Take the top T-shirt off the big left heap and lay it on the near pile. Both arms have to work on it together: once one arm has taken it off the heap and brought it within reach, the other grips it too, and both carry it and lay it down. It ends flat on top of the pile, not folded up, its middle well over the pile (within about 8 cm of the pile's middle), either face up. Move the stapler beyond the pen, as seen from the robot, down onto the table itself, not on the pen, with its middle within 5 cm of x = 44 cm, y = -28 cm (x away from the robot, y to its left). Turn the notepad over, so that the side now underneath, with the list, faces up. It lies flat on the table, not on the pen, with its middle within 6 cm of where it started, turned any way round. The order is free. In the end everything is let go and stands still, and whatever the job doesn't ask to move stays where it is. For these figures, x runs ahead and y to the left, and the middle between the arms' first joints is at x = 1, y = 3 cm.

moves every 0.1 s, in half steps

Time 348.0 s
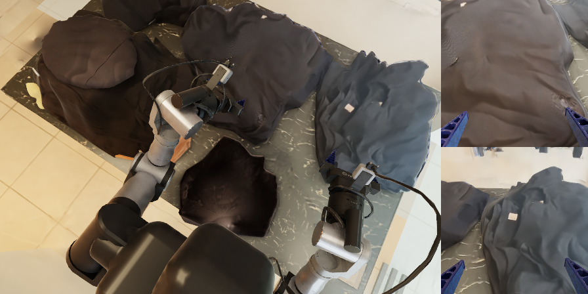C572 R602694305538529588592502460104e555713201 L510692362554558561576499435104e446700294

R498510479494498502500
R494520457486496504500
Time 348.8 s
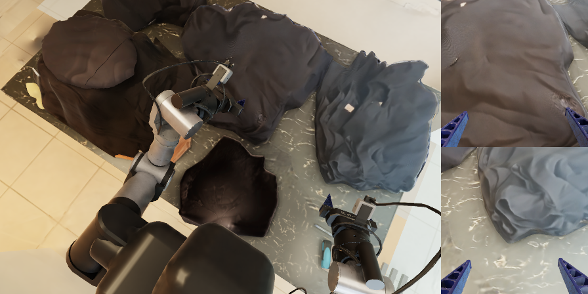C572 R597709271525562574595500468090e566709179 L510692362554558561576499435104e446700294

R491546388468492507492e532460408
R491546388466492508494e533450399
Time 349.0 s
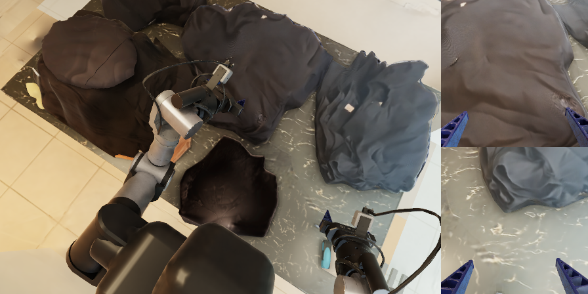C572 R596714259520571567596499472085e569705171 L510692362554558561576499435104e446700294

R492548386466494508492
R491546387469494509494
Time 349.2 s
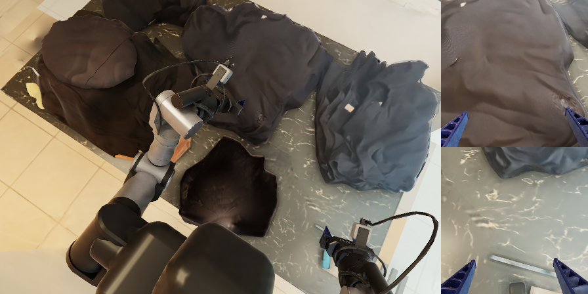C572 R594719247516580558597499475080e570701162 L510692362554558561576499435104e446700294

R492544395471494508493e500452419
R492540401471496508495e502442419
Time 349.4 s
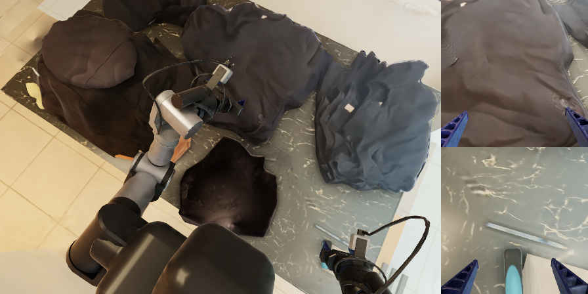C572 R593723237512586550597499477076e570697155 L510692362554558561576499435104e446700294

R494532424476498506495
R497522447486498504500
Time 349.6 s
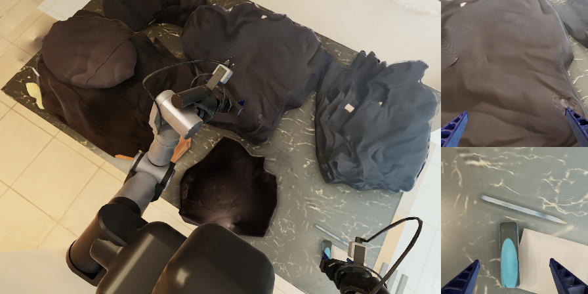C572 R593726229510589544598499478073e570693150 L510692362554558561576499435104e446700294

R498510475494498502500e499474472
R501504491e506478482
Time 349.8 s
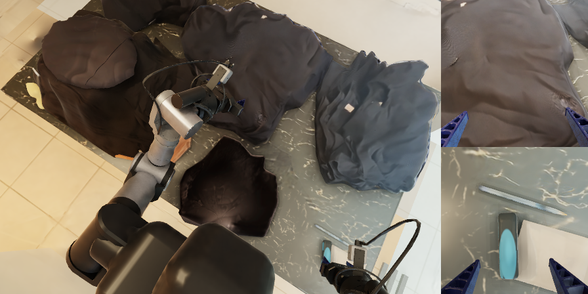C572 R593727227510590543598500479072e569691147 L510692362554558561576499435104e446700294

hold
hold
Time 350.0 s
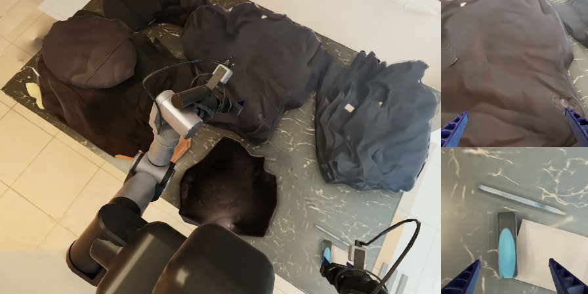C572 R593727227510590543598499479072e569690147 L510692362554558561576499435104e446700294

hold
R493522514500500500486
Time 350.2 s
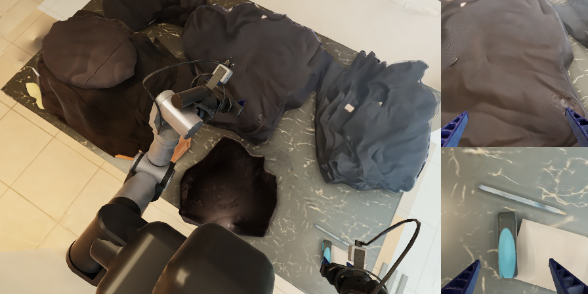C572 R593728228510590542598499479069e569691147 L510692362554558561576499435104e446700294

R489544526500500500486
R490556522499500503490e499494492
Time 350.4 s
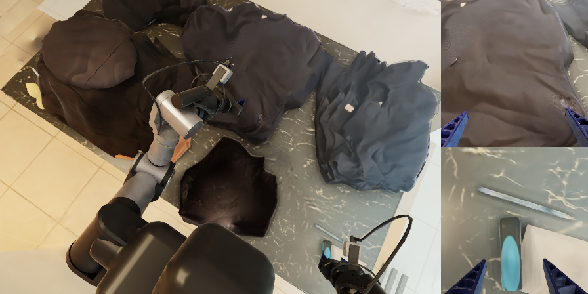C572 R592733231510590543598499479059e569692147 L510692362554558561576499435104e446700294

R494562511e493490483
R498550496
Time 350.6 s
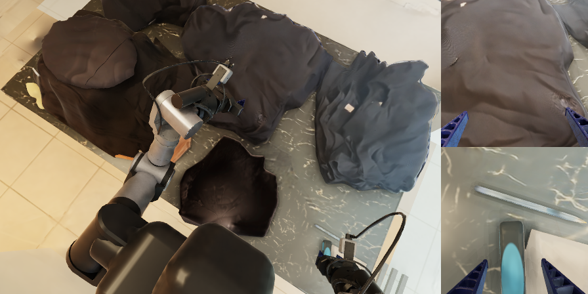C572 R591739231509590542598500479057e568691146 L510692362554558561576499435104e446700294

R497532497
R500514500500500500460
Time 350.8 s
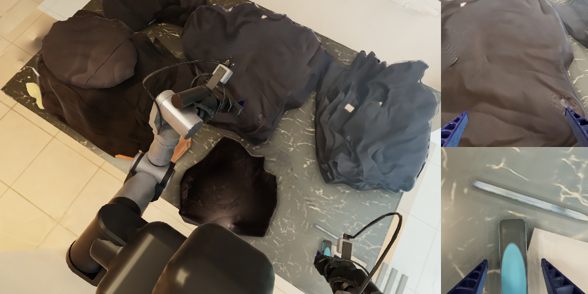C572 R591741231509590542598500479050e567691146 L510692362554558561576499435104e446700294

R500504500500500500460
R502500499500500500460
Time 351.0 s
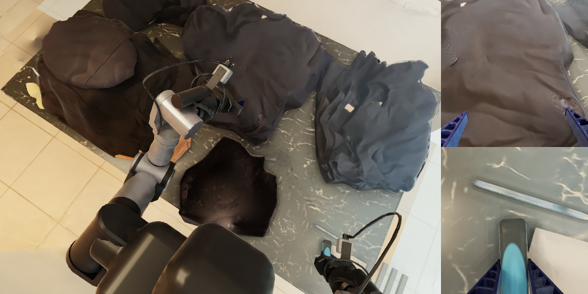C572 R591742231509590542598500479028e567691146 L510692362554558561576499435104e446700294

R502500499500500500473
R502500499500500500473
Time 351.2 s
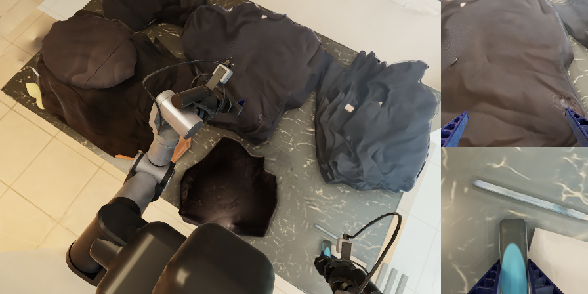C572 R591742231509590542598500479028e567691146 L510692362554558561576499435104e446700294

R502500499499500498473
hold
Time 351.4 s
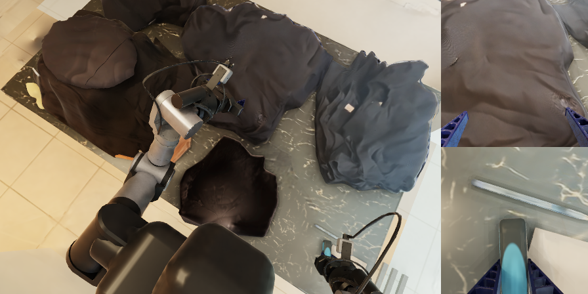C572 R591742231509590542598500479028e567691146 L510692362554558561576499435104e446700294

hold
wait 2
R501476506
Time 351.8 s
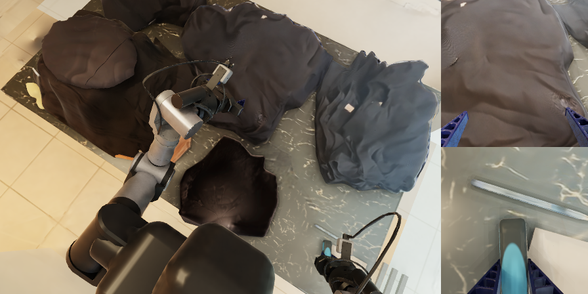C572 R591741231509591541598500479028e568691146 L510692362554558561576499435104e446700294

R503452512
R522446551504506498490
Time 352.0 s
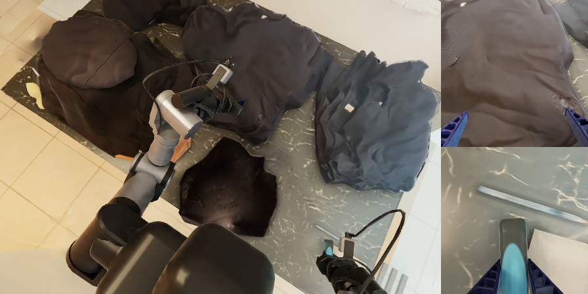C572 R592736233509591541597500477028e572690149 L510692362554558561576499435104e446700294

R534456585504512498490e584472575
R541476606502516499490e585470596
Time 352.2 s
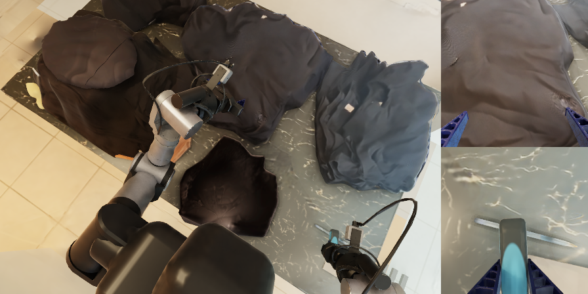C572 R596732243512590541596500472027e580687158 L510692362554558561576499435104e446700294

R543494615500518500490
R542508613500518500490
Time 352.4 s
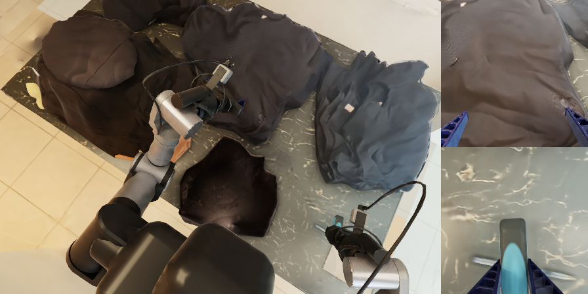C572 R600732254515590540594500465027e586687169 L510692362554558561576499435104e446700294

R538516610500516500490
R525534574500510500490e513500566
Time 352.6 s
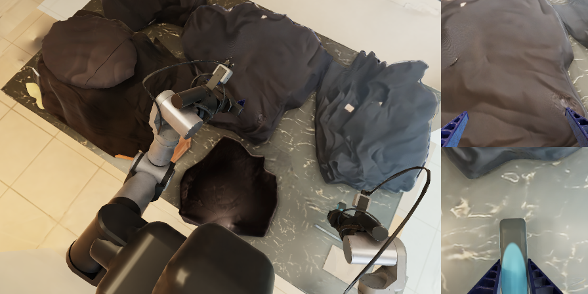C572 R604735265517590540592500460027e588688179 L510692362554558561576499435104e446700294

R514548542e501502528
R508542514
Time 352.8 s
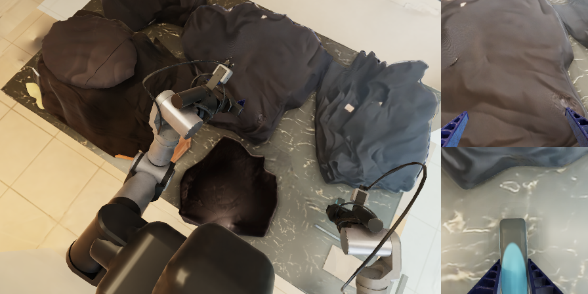C572 R605740268518590539591500459027e588688181 L510692362554558561576499435104e446700294

R501526506
R502512504500500500528
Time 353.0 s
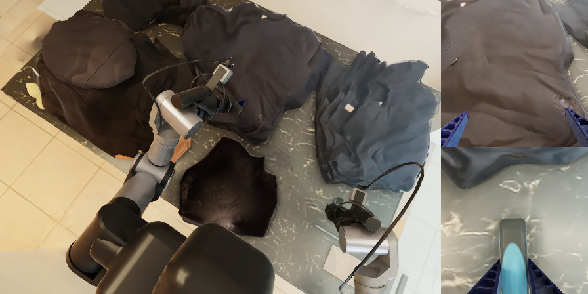C572 R605742268518590539591500459030e588689181 L510692362554558561576499435104e446700294

R501504502500500500528
R501500502502500499523
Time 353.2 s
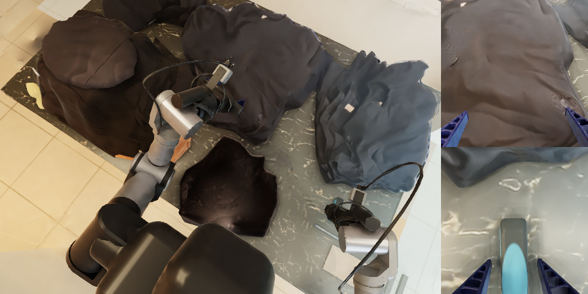C572 R605742268518590539591500459051e587689181 L510692362554558561576499435104e446700294

R501498502502498499506
hold
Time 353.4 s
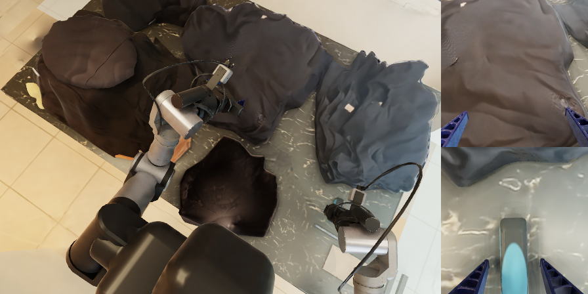C572 R605742268518590539591500460054e587689181 L510692362554558561576499435104e446700294

R502496504
hold
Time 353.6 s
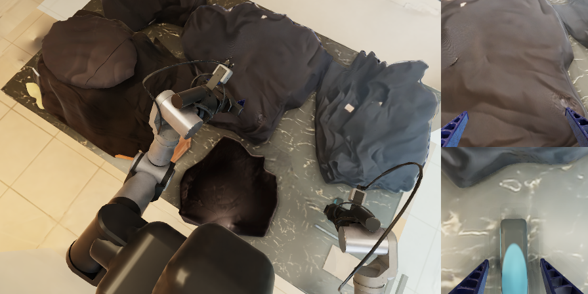C572 R605742268518590540592500460055e587689181 L510692362554558561576499435104e446700294

hold
hold
hold
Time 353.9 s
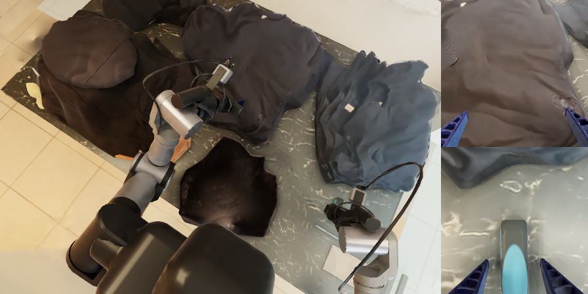C572 R605742268518590540592500460055e588689181 L510692362554558561576499435104e446700294

R502476495500500500540
R502450490500502500540
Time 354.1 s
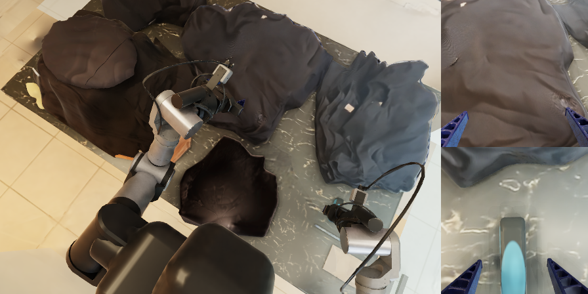C572 R605739267517590539591500460078e588687181 L510692362554558561576499435104e446700294

R509446475497518508534
R510458457493532518516
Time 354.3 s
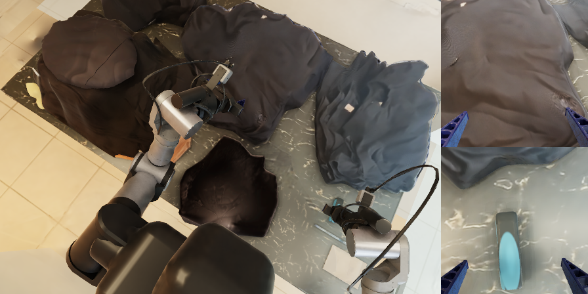C572 R606734264516592536588504452099e590685181 L510692362554558561576499435104e446700294

R515480448490540522506e518466486
R517498447491544524500e516464482
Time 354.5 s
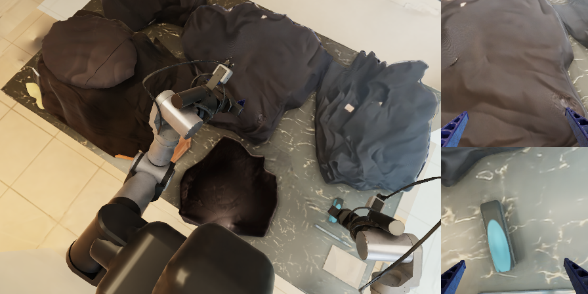C572 R607732259513594531578509439102e591682180 L510692362554558561576499435104e446700294

R515508448489546524500
R514510446489546524500
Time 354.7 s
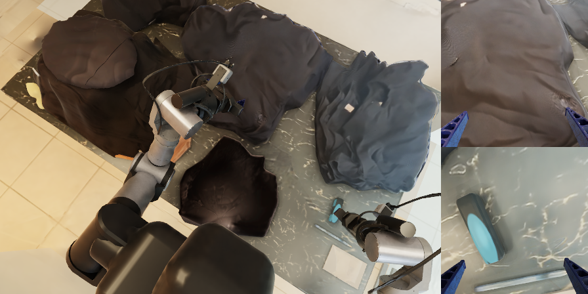C572 R608733253509596525566513426102e592680178 L510692362554558561576499435104e446700294

R513506449489546526500e510472483
R513506449489546526500e513464479
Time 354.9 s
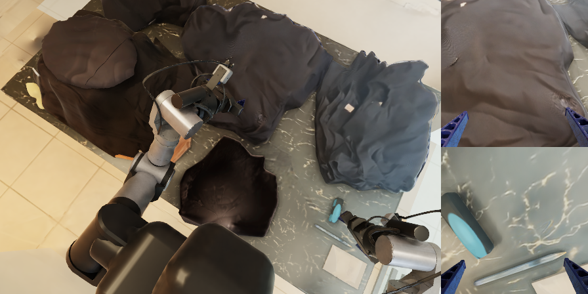C572 R609733248503598521551516415102e593677177 L510692362554558561576499435104e446700294

R517508449487546525500
R511510450488546527500
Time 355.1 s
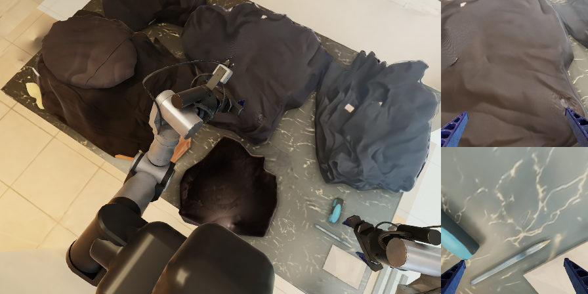C572 R610734243497599516534517407102e594675175 L510692362554558561576499435104e446700294

R513506449489546526500e507472480
R513506449489546524500e508464477
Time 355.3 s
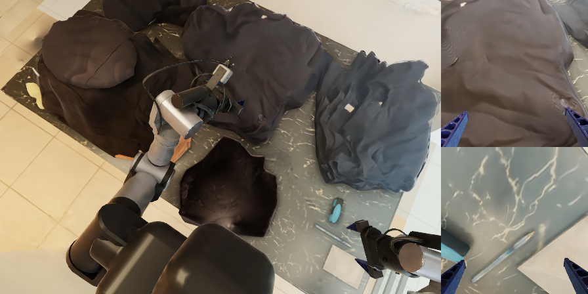C572 R611734238490598514516516403102e594673173 L510692362554558561576499435104e446700294

R516510445487548525500
R510510448488548527500
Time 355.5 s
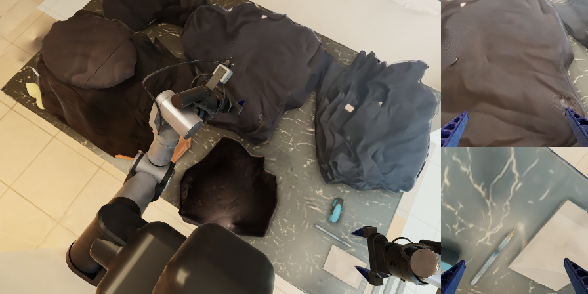C572 R612735233482598512498512401102e595671172 L510692362554558561576499435104e446700294

R513508444488546527500
R513506444489546526500e504472483
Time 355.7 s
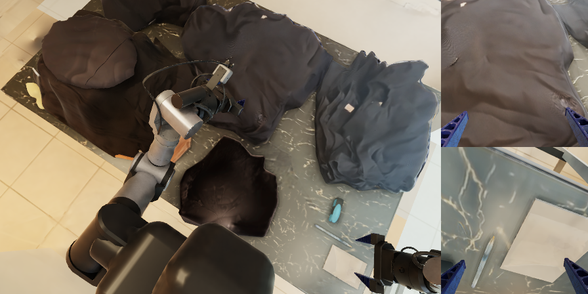C572 R613735228475596513480508402102e595670171 L510692362554558561576499435104e446700294

R515510439490548522500e501466467
R518518429489546515500
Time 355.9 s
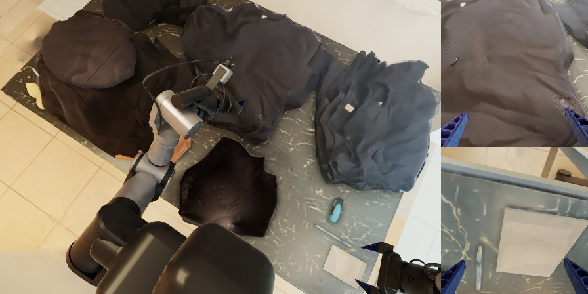C572 R615736222470594514463503407102e594667167 L510692362554558561576499435104e446700294

R512520441495534509500
R513516453499524503500
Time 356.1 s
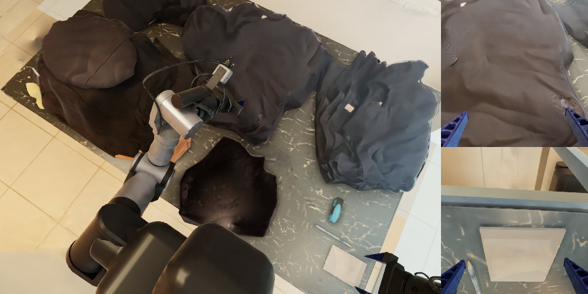C572 R617738217470594517453501412102e593666163 L510692362554558561576499435104e446700294

R505508476498512501500
R501504491e499488494
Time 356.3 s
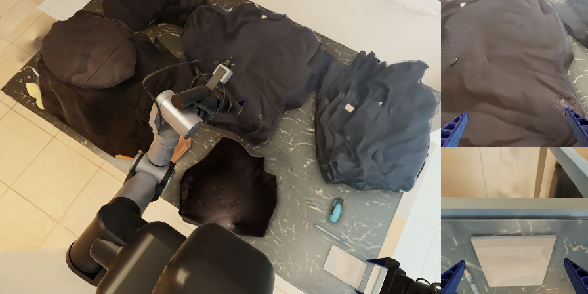C572 R617738215470594518450500413102e593665161 L510692362554558561576499435104e446700294

Re502488499
hold
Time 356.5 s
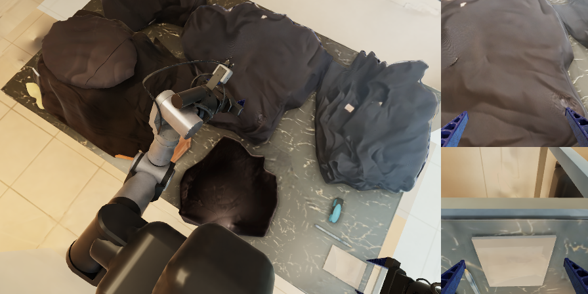C572 R617739214470594517450500413102e593664161 L510692362554558561576499435104e446700294

hold
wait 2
R500516500
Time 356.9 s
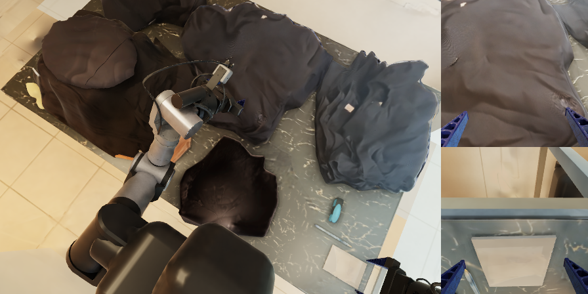C572 R617739215470594517450500413102e593665162 L510692362554558561576499435104e446700294

R502530499
R501526497
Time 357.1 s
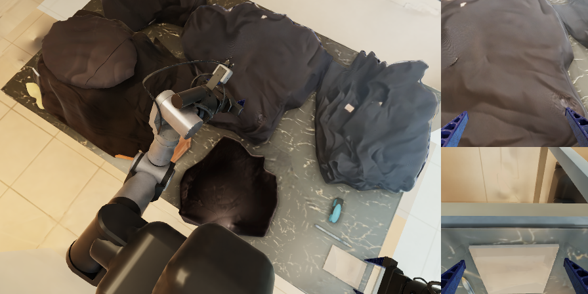C572 R617742214470594517450500413102e593666162 L510692362554558561576499435104e446700294

R502514499
R502512499
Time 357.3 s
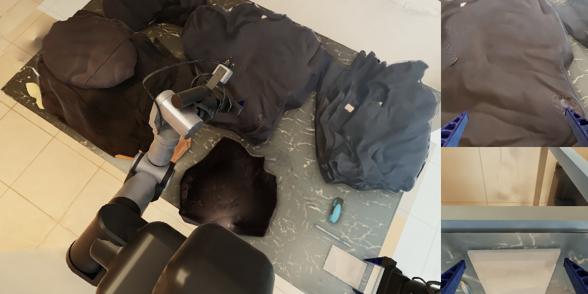C572 R617743215470594517450500413102e593667162 L510692362554558561576499435104e446700294

R502512499
R502508499
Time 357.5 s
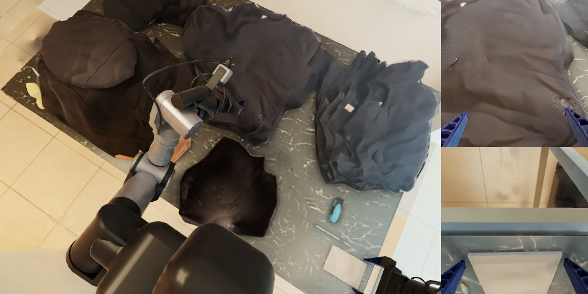C572 R617744215470594517450500413102e593667163 L510692362554558561576499435104e446700294

R501506497
R501506497e502492499
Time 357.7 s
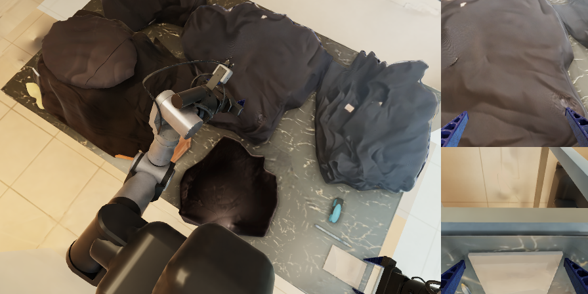C572 R617744215470594517450500413103e593667163 L510692362554558561576499435104e446700294

R501506497
R500506496
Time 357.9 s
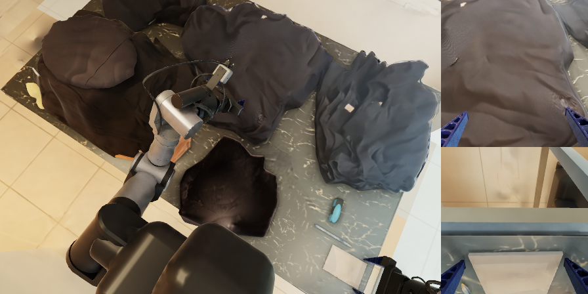C572 R617744215470594517450500413103e593666163 L510692362554558561576499435104e446700294

R501506497
R501506497
R500506496
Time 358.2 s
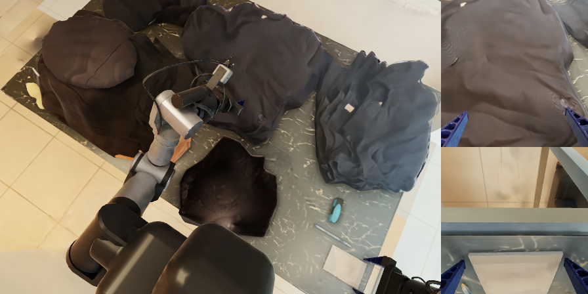C572 R617744215470594517450500413103e593666163 L510692362554558561576499435104e446700294

R498506496500500500460
R499506498500500500460
